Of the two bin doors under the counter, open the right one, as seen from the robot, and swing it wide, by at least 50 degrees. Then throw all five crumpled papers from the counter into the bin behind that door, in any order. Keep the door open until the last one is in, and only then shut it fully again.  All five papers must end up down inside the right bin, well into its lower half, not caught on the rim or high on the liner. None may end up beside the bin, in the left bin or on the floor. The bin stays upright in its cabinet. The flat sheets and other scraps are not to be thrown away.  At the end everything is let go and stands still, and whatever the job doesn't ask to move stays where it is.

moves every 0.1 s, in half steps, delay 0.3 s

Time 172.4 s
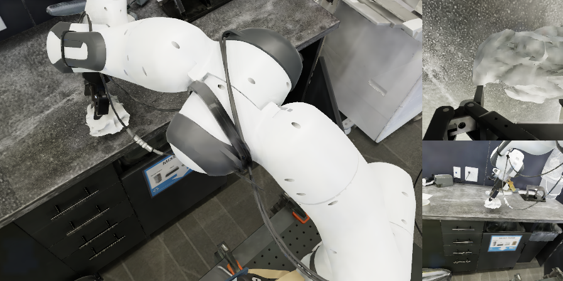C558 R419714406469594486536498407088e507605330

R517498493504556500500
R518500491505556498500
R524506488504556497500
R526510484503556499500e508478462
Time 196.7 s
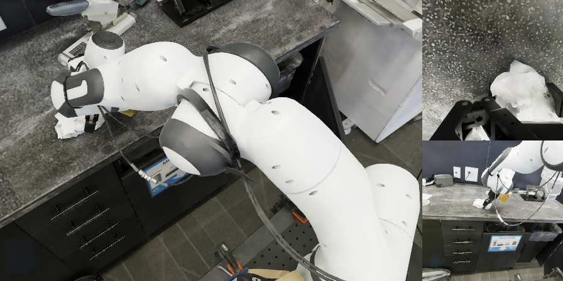C558 R411736410465594500499499400062e503617336

R503502495
R503502495
R503502495
R504504496
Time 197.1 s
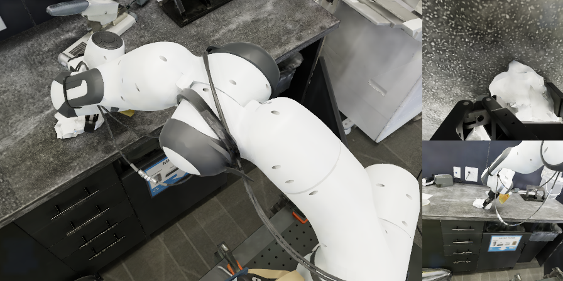C558 R411736410465594500499499400060e503617336

R504504496
R504504496
R504504496
R504504496
R504504496
R504504496
R504504496
R504504496
R504478496
R504452496
R504428496
R506406496
R511416496
R516438495
R520462492501502494490
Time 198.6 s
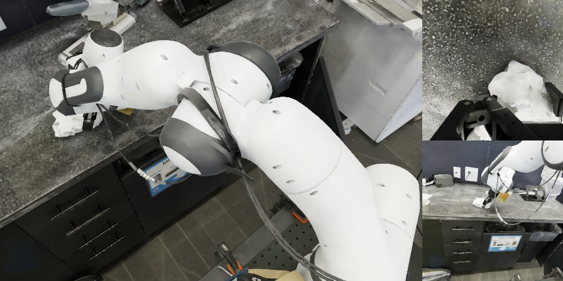C558 R409731410464593499499499400059e503615336

R522480491502502492490
R524486492502502492490
R524486492502502492490
R520484492501502494490
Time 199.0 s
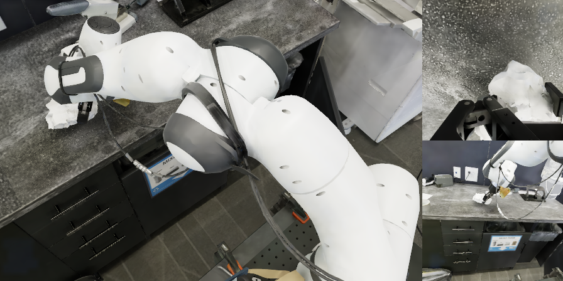C558 R408725410462593498500498400059e505612335

R514484494
R510488494
R505494498
hold
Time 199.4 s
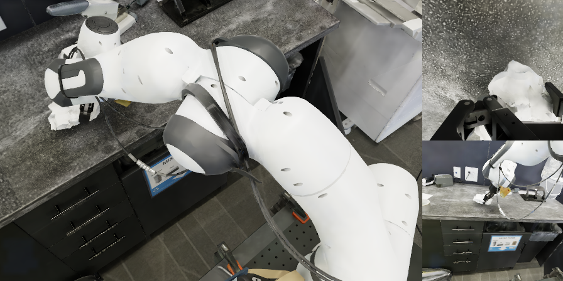C558 R410725410465594500499499400059e505611334

R499504502
R496504503
R495504502
R495504502
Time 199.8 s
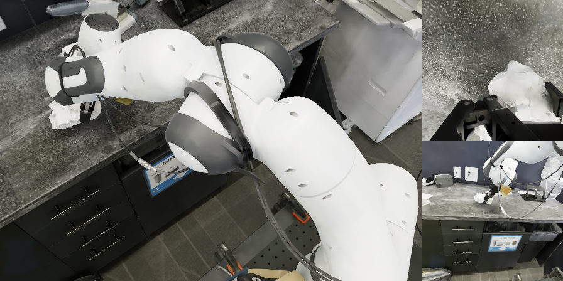C558 R412723409466594499499499400059e506609333

R495504502
R495504502
R495504502
R495504502
R495504502
R495502502
R494502504
R494500504
R496500504
R496500503
hold
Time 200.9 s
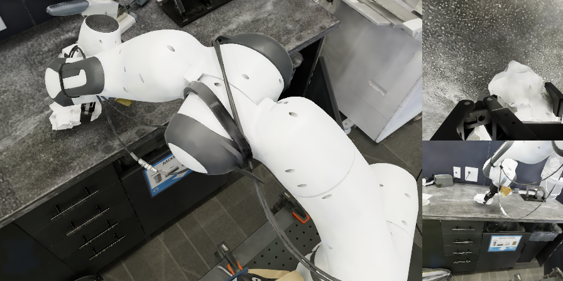C558 R412724409466594499499499400059e506610333

hold
hold
hold
R519498503497502505490
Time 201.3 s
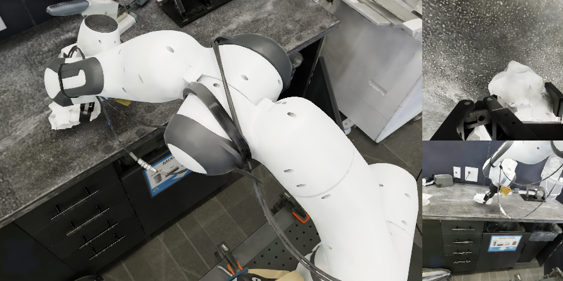C558 R411724409466594500499499400059e506610334

R535498506495504509490
R550498507494506512490
R563496505494506517490
R580490502494508521490
R593484498492510525490
R579482490495508520490
R586480490495510520490
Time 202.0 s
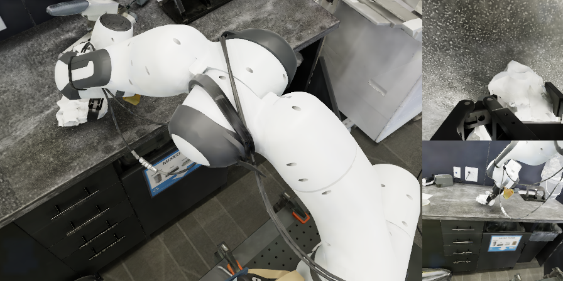C558 R417726413461592497496495400059e509608336

R591480488496512521490
R600484488497514523490
R587486488498512517490
R593486489500512518490
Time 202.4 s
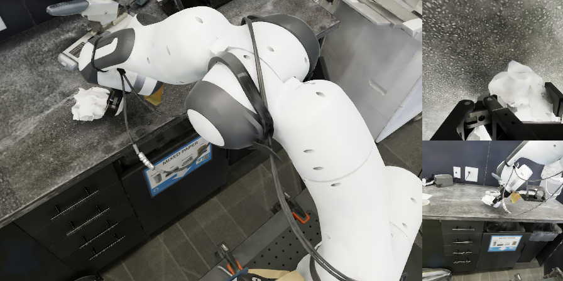C558 R428725414452587496491490401058e516603340

R596486488499514520490
R605490488500518522490
R589490489501514516490
R593490489504516515490
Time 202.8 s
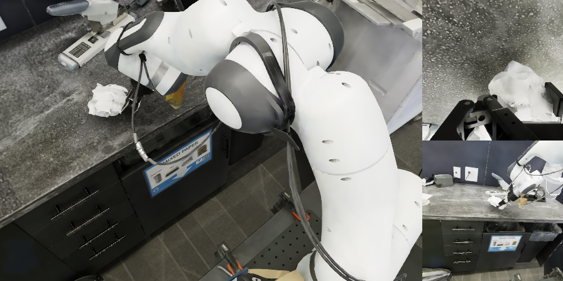C558 R439725416443582497485486402058e523599342

R592490486503516517490
R600490483501518521490
R585490482501514516490
R590490482502516519490
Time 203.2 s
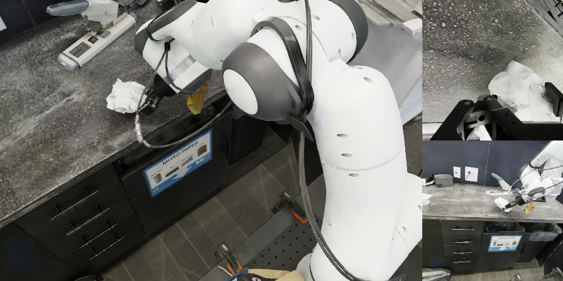C558 R451726418436577503478485404058e529596343

R591488483503518520490
R598492483504522522490
R583490482503516517490
R589492484505518516490
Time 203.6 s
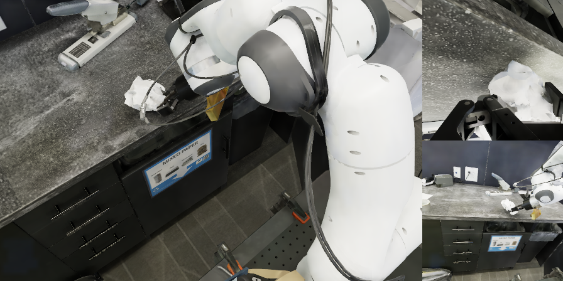C558 R463727419430571509471482406058e535593344

R592492486507520517490
R601494486508526520490
R586492485506520514490
R589494487508522515490
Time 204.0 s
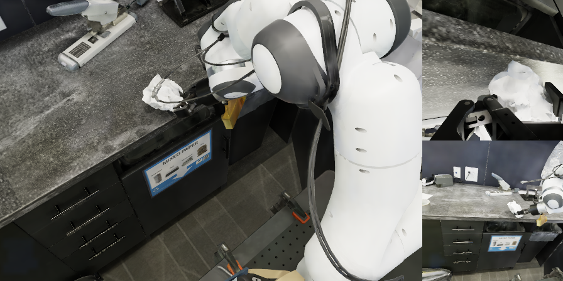C558 R474728419425565516463480409058e540592345

R590494490508524515490
R599496490510528516490
R585496487509522513490
R588500491510524512490
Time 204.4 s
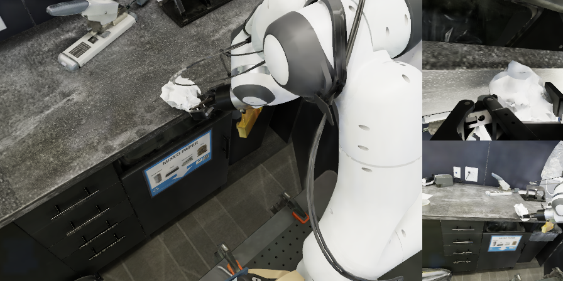C558 R485730420423558526455479413058e544591346

R589504493509524513490
R598510496509528513490
R582512492508522511490
R585522496506524510490
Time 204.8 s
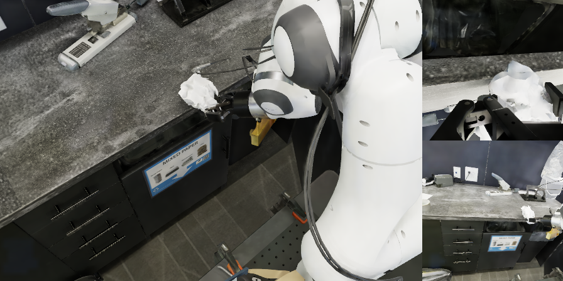C558 R497731421422551536447477418058e548591348

R585528500506526510490
R592536504506528510490
R576532500505522507490
R579538504504522506490
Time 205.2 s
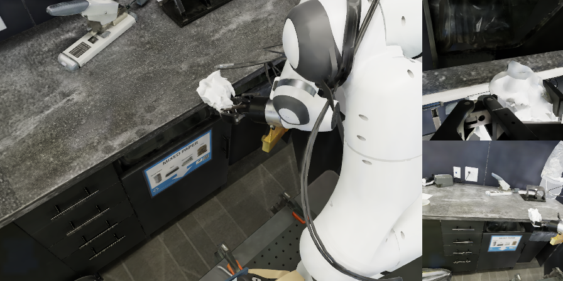C558 R508732423423545545440475424058e551593351

R579544508503522508490e496540538
R585548514503526508490e493548546
R569544510502520505490
R564554515498518504490
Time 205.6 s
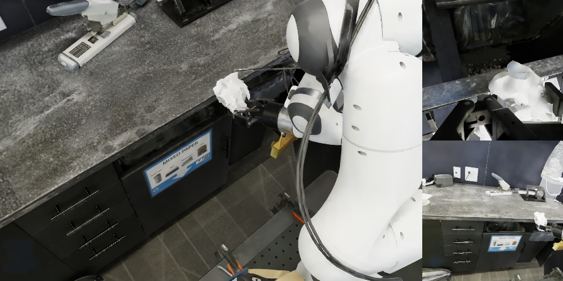C558 R519737425426541553434472430058e554597356

R561560522496518504490
R567568532495520506490
R557556524495518506490e489558539
R558564527492516507490e488564541
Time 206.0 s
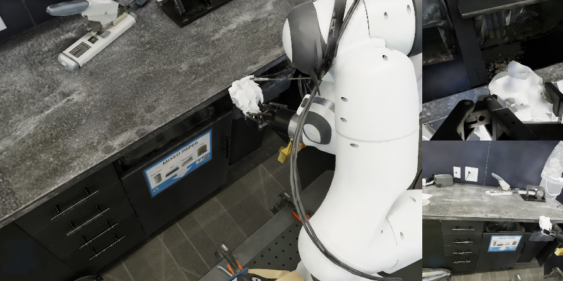C558 R528743427429538559430470436058e554603362

R554570530490516506490
R555578537487514507490
R543564531491512504490
R544566538491512504490
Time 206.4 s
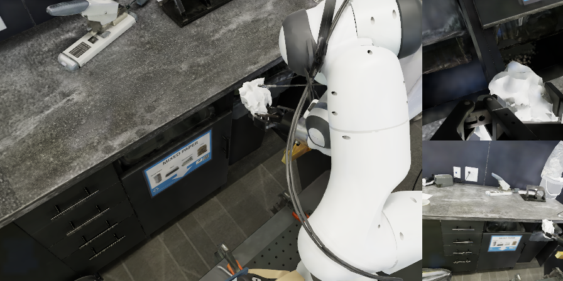C558 R535751432432538563427465442058e554611368

R546566546493514505490
R550570557492516507490
R542558546493514505490
R536558552495514506490
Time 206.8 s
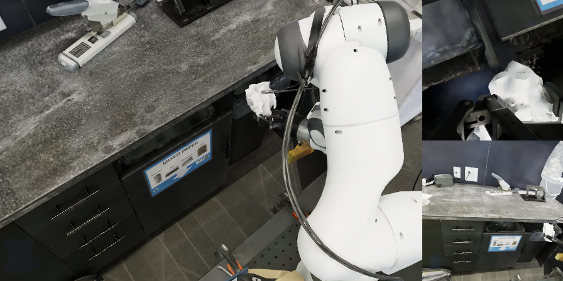C558 R540760437433539563426460446058e554620373

R531556563496516504490
R527556574497516505490
R519550586499518502490
R516546593503518499490
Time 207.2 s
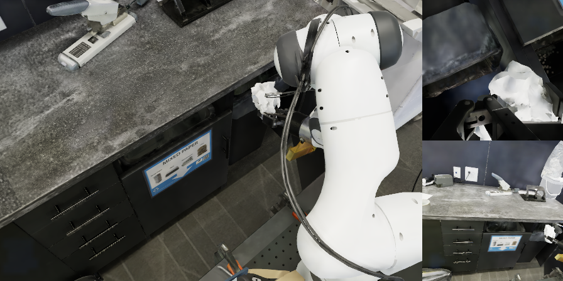C558 R544767445435538565425456450058e556629376

R509540598504518497490
R508532573501514498490
R503524573504514497490
R501520579506516496490
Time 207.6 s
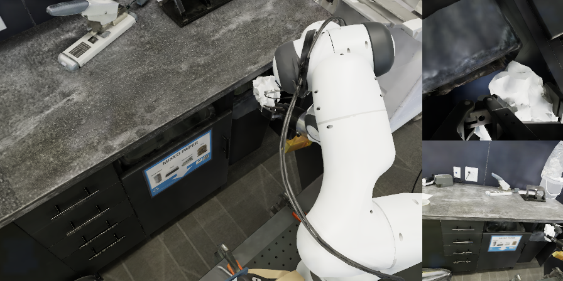C558 R545771458438535570423456454058e556637378

R495516589509516496490
R498516571505514494490
R491516572507514495490
R487518574507514495490
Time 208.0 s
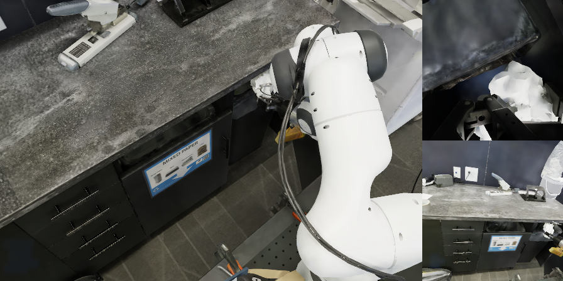C558 R543772468440533573422457455058e555642379

R480518584510514494490
R485520566508512493490e509542505
R479520568508512493490e510548503
R477520567510512494490
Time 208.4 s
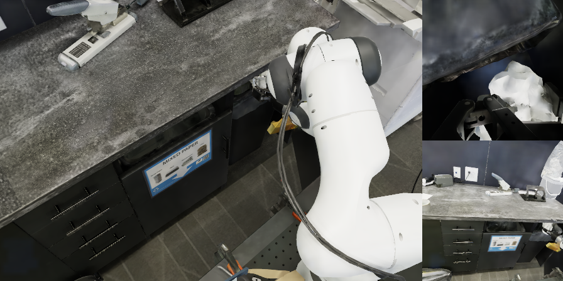C558 R539772480443528578420459456058e555647380

R482518571510514494490
R485520566510512494490
R494520548505510494490e521544502
R496520538505510494490e526540502
